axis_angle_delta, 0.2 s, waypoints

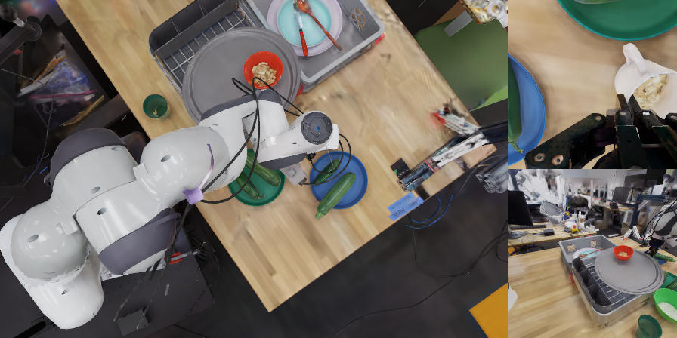R 605 44 76, -2 4 -100, -32 95 4, 5. Camera 438 -36 1140, 3 6 -100, 90 -43 0

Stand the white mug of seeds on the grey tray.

position: 0.0 0.0 0.5; rotation: 0.64 0.65 -0.41 0.1; gripper: 0.0
